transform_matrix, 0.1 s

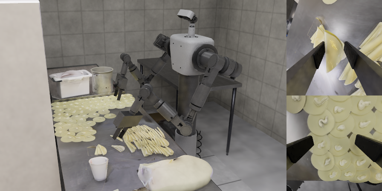R 406 -425 62, 29 1 -96, -1 -100 -1, 94. L 581 246 74, 44 -22 -87, -82 -48 -29, 42. Camera 942 1679 862, -32 -88 -34, -94 34 0
right matrix: 0.957 -0.012 0.289 0.406 -0.015 -1.000 0.009 -0.425 0.288 -0.013 -0.957 0.062; gripper: 0.094
left matrix: 0.358 -0.824 0.439 0.581 -0.847 -0.484 -0.217 0.246 0.392 -0.294 -0.872 0.074; gripper: 0.042

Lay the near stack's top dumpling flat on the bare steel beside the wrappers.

right matrix: 0.957 -0.012 0.289 0.406 -0.015 -1.000 0.009 -0.425 0.289 -0.013 -0.957 0.062
left matrix: 0.361 -0.827 0.432 0.580 -0.847 -0.485 -0.220 0.245 0.391 -0.286 -0.875 0.071; gripper: 0.039
